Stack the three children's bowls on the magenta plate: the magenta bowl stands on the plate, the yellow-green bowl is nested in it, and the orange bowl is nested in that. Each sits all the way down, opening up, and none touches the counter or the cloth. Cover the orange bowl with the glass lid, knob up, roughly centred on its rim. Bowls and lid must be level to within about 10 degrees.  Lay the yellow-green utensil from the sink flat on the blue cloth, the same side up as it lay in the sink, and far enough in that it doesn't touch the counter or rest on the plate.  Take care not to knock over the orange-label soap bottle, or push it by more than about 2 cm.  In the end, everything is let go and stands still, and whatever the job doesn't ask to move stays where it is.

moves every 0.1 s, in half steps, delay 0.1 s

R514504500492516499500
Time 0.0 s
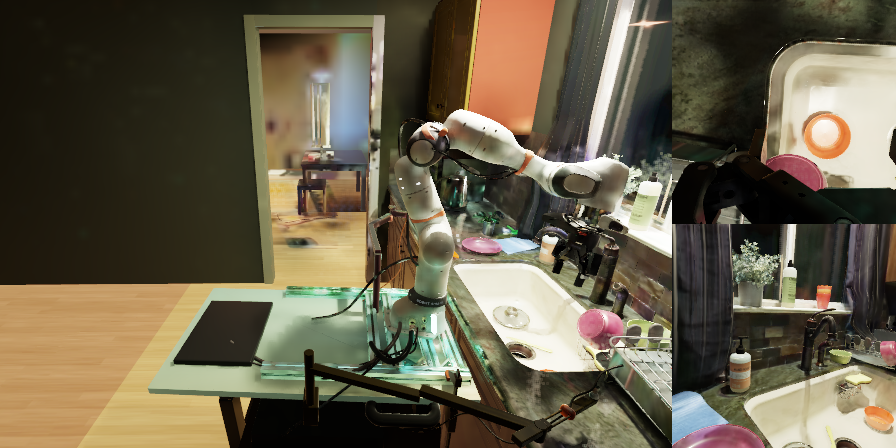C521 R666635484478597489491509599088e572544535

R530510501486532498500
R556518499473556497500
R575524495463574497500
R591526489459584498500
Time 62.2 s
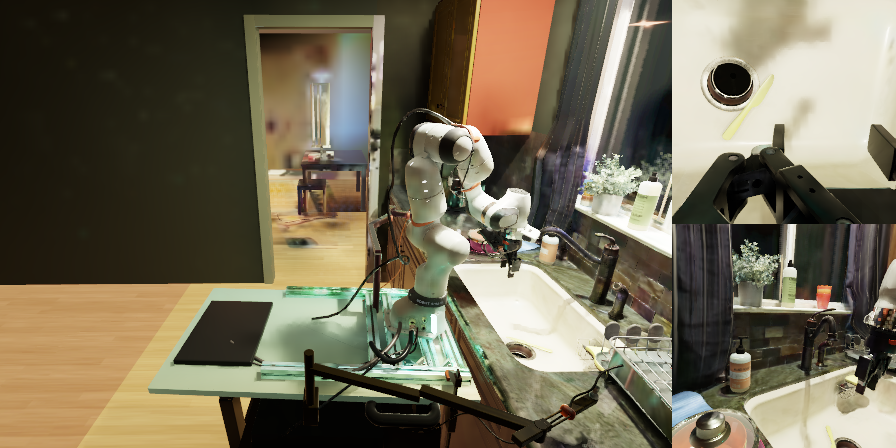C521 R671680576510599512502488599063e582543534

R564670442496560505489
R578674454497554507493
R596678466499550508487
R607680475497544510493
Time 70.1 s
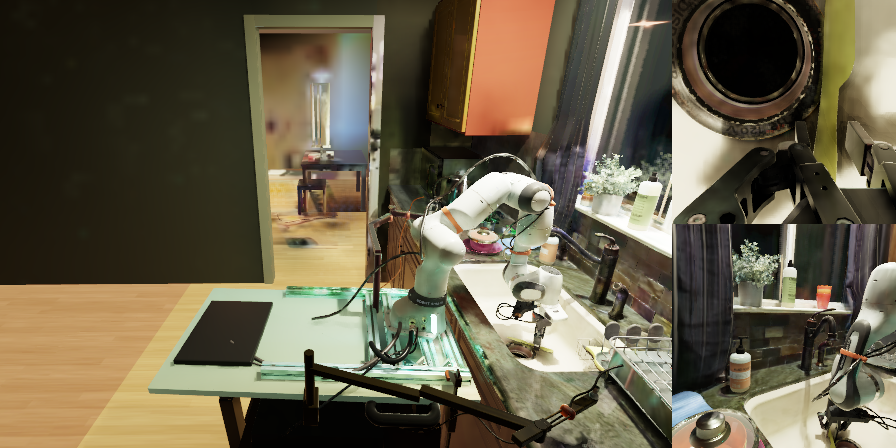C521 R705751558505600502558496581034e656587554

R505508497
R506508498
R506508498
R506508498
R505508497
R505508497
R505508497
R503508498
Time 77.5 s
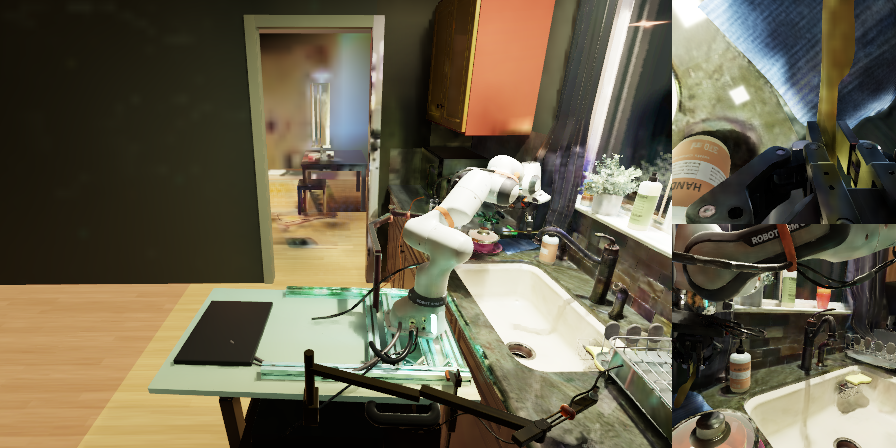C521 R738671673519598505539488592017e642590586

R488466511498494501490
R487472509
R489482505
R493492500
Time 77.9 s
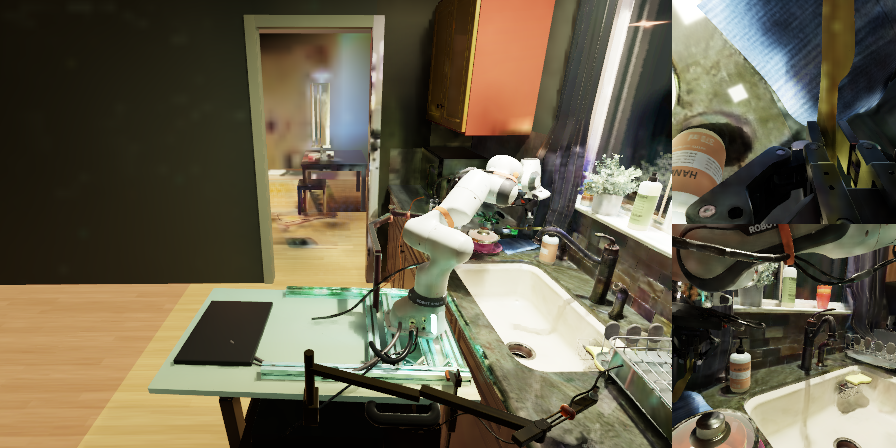C521 R738667675519598504536489592017e642590586

R495498496
R497500495
R497500495
R495500496
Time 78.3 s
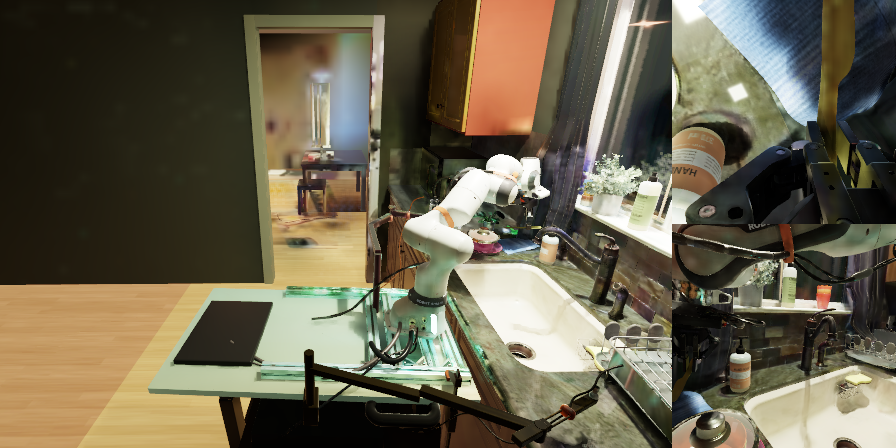C521 R738667675519598504536489593017e641590587

R493500497
R493500497
R495500496
R496498498
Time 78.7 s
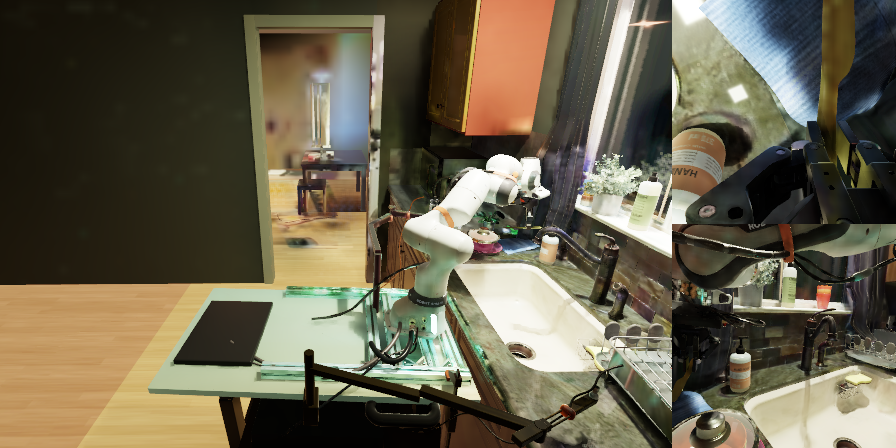C521 R738667675518598504536489593017e641590587

hold
hold
hold
hold
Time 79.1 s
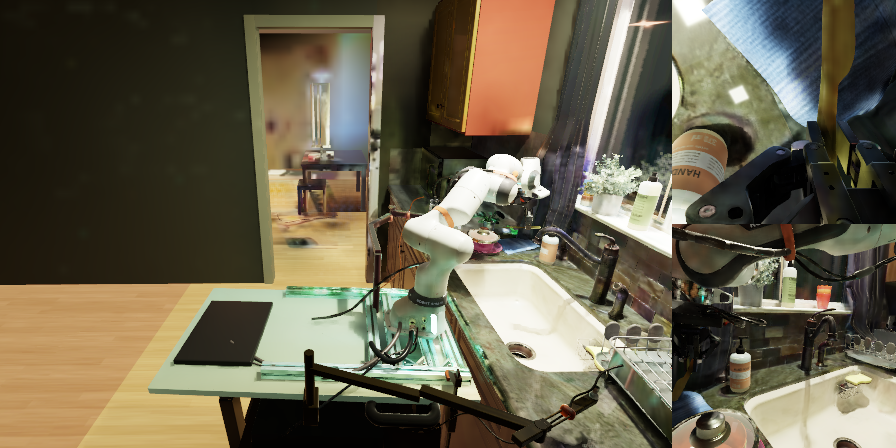C521 R737667675518598504536489593017e641590586

hold
hold
R500532520
R498560538
R498586548
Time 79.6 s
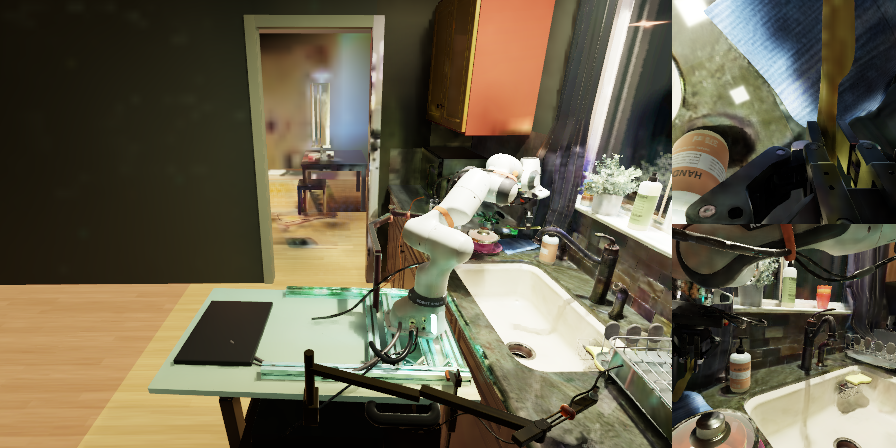C521 R736668675517598504536490593017e641590587

R502600555
R511598546
R518588536504504495490
R521568526504504495490
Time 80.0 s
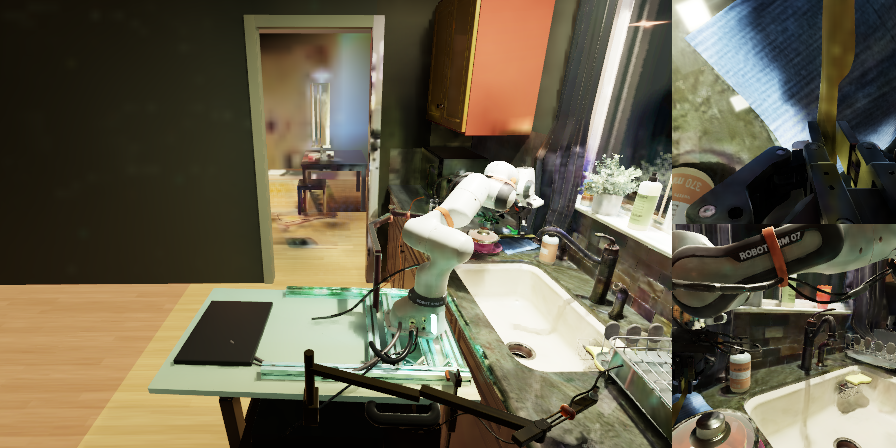C521 R734681679515599503535491593017e642597590

R521552522504504495490
R520530520504504495490
R517514520504504495490
R515506521504504495490
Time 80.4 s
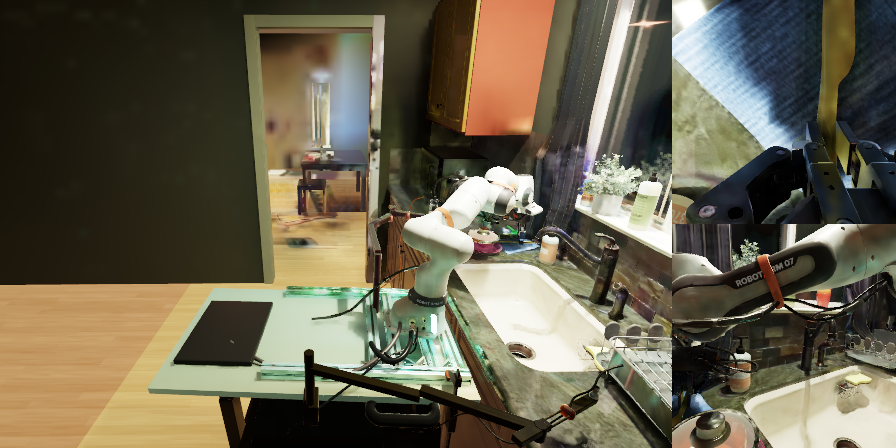C521 R734689679515599504535491593017e643601591

R514504520504504495490
R514504520504504495514
R513506518504504495511
R512504516502504496511
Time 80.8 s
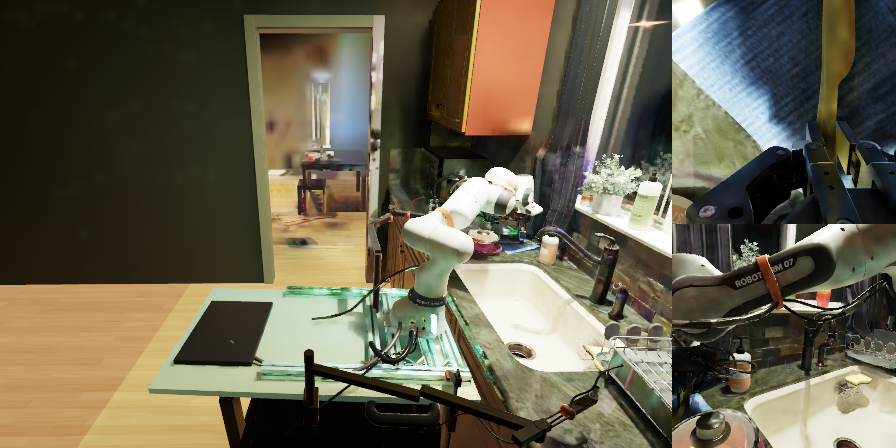C521 R735689680516599504535490593020e643602591

R511502512
R510498507
R507496503
R503496498
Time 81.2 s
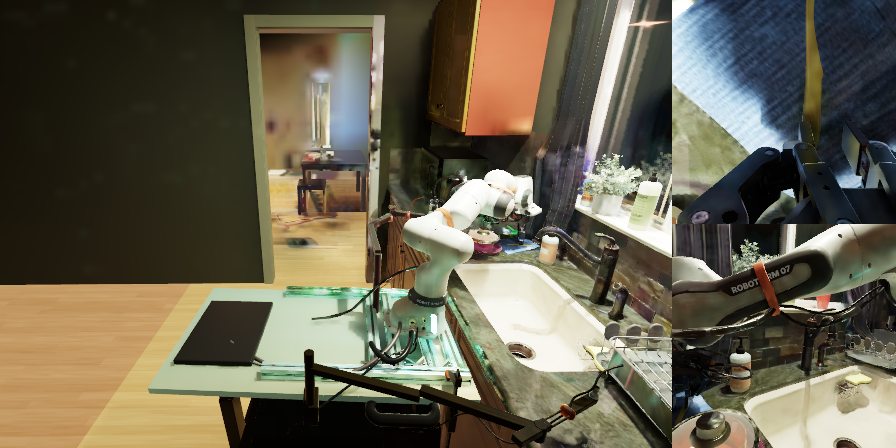C521 R736690682517598505536489593028e643605592

R501496494
R498498494
R498498494
R498500494
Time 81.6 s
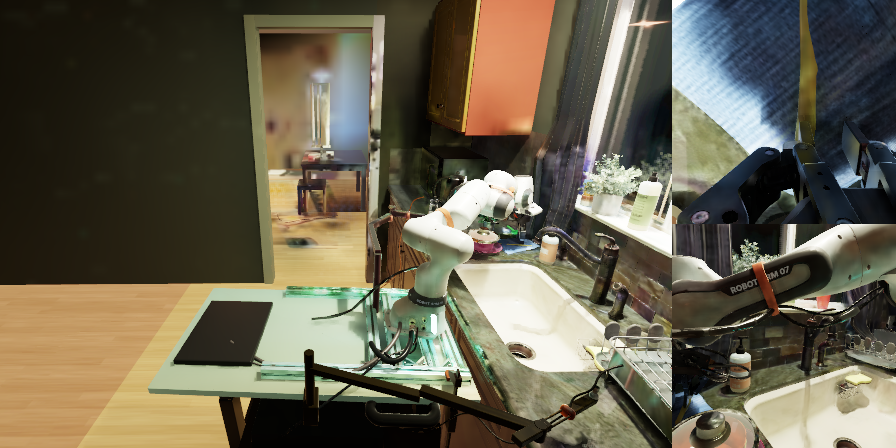C521 R737689682518598506536488592028e643605592

R498500494
hold
R495464496
R490430497
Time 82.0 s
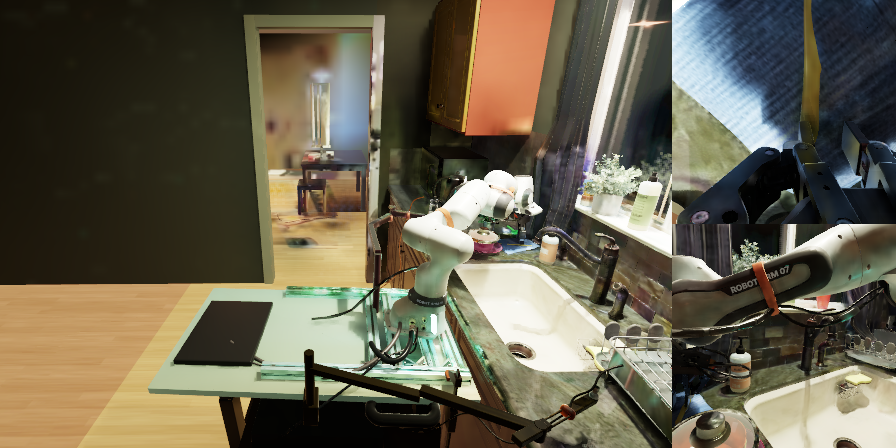C521 R737689682518598505536489593028e643605592

R467388482500500500512
R441358466500500500512
R405344440498500501530
R373340416498500504521
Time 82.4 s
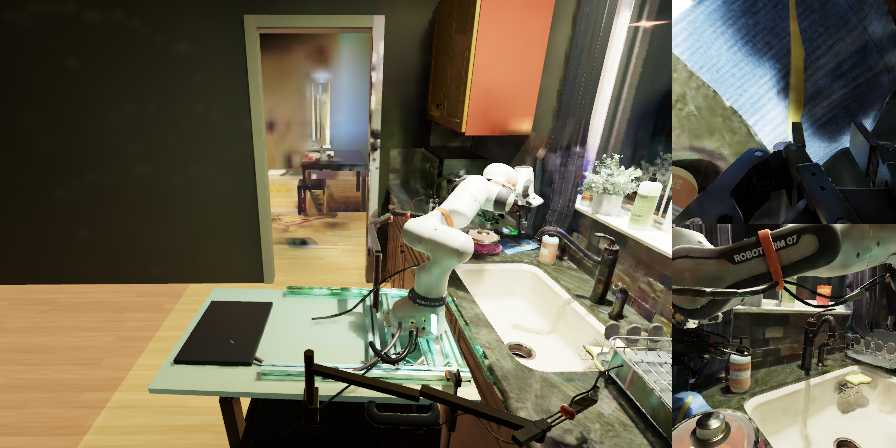C521 R735675682520598506536487592040e640596590

R353344401496500505539
R341350392499500506531
R357382401499498506531
R373412412500498507523
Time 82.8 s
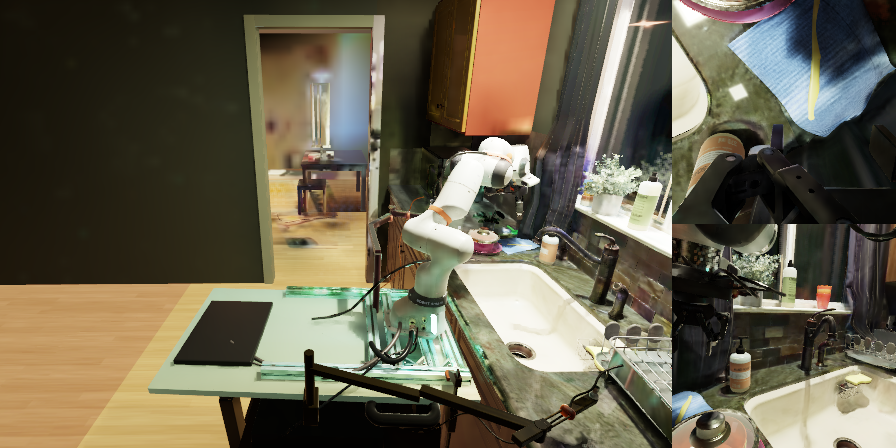C521 R722649674521598505536488592070e630571581

R406458434500500507514
R434490456501500509505
R456510473503500508500
R468516483503500508500
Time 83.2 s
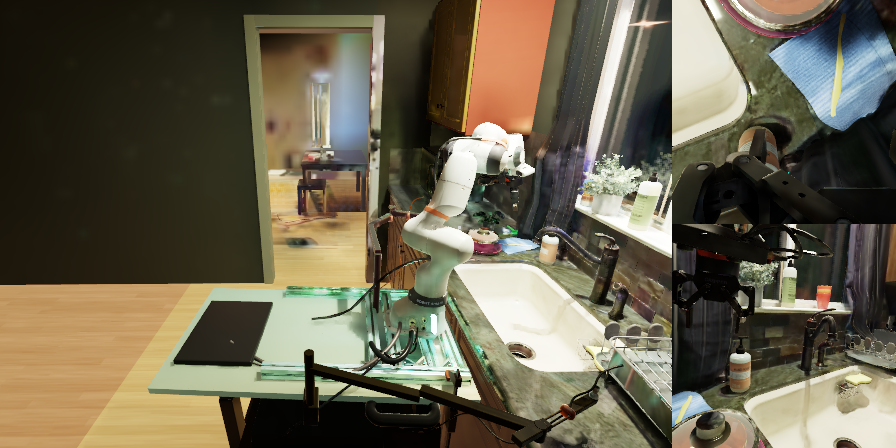C521 R712639665521598503536489593088e621559572

R474512491505500507500
R477506495506500505500
R480500497505498504500
R486498498
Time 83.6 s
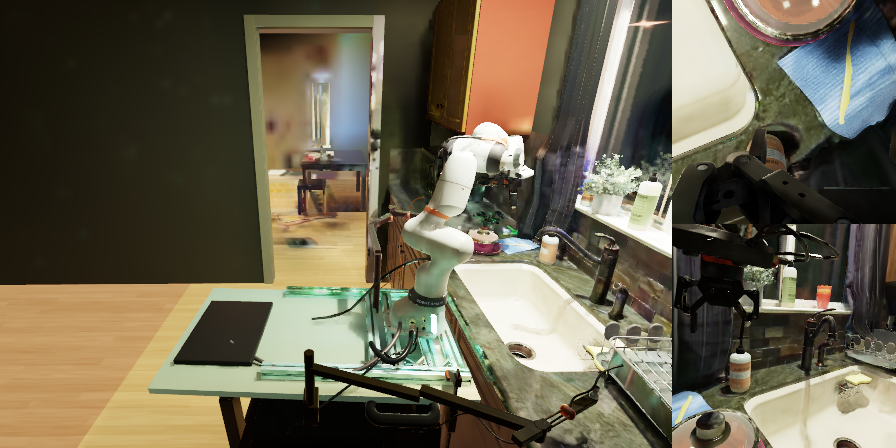C521 R710641664519598503537490592088e620558571

R492498499
hold
hold
R504502502
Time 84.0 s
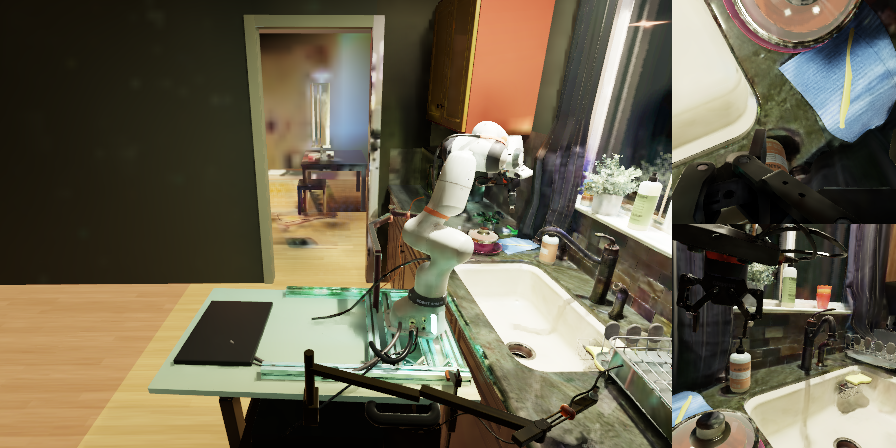C521 R708641664518598504537489592088e619557570

R504502502
R505502504
R503502505
R503502505
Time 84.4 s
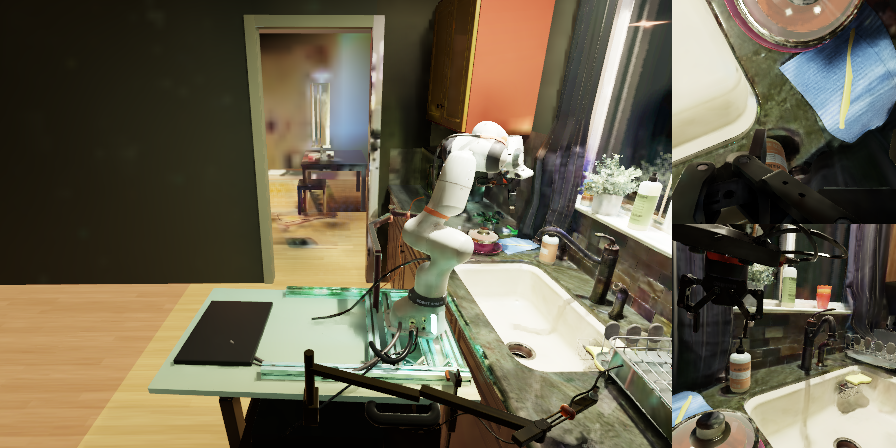C521 R708641663518598505536489593088e619557570

R503502505
R503502505
R503502505
R503502505
R503500505
R502500503
R502498503
R502498503
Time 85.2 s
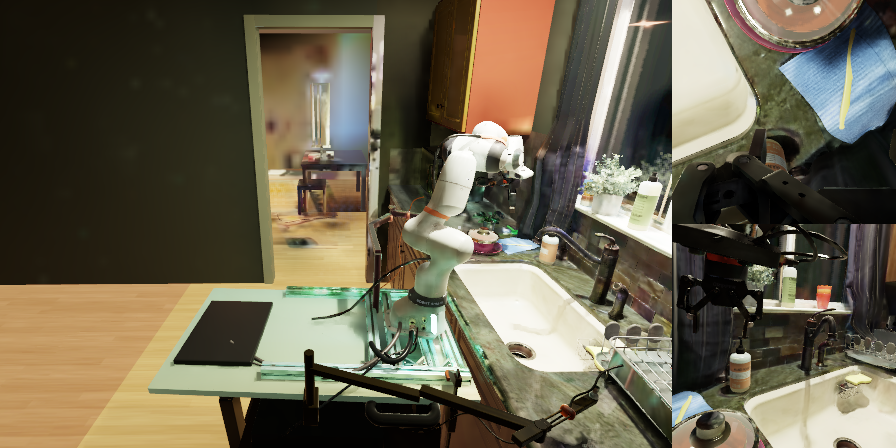C521 R708641664518598505536489593088e619557570

hold
hold
hold
hold
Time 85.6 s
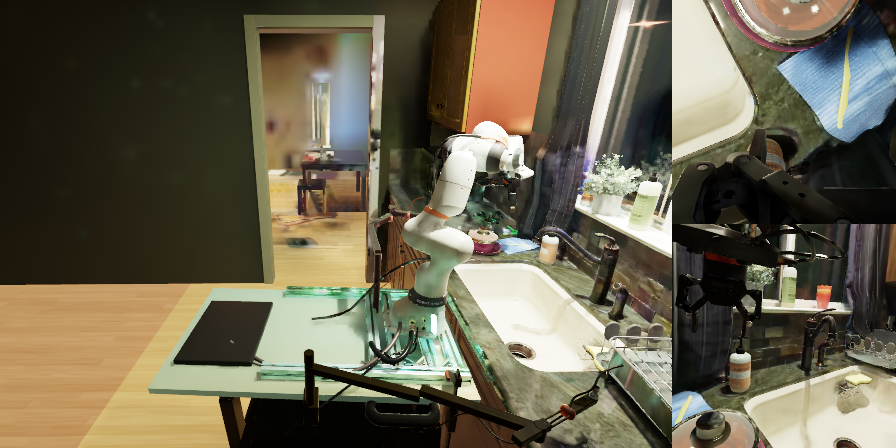C521 R708641664518598505536489593088e620557570

hold
hold
hold
hold
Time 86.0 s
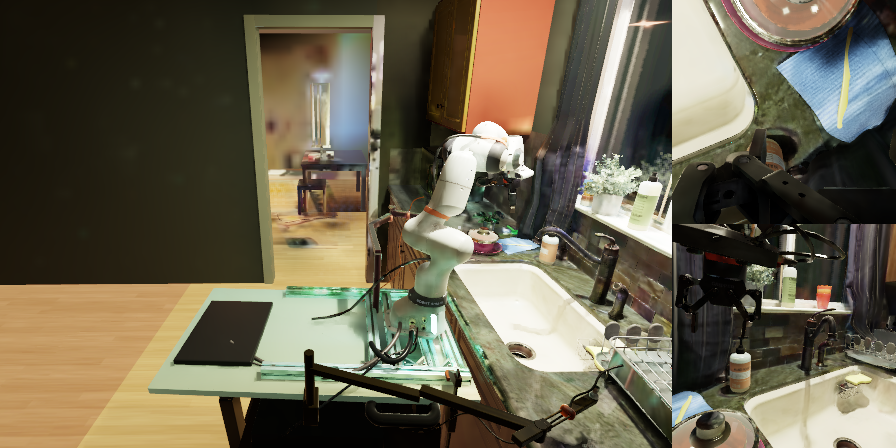C521 R708641664518598505536489593088e620558570

done
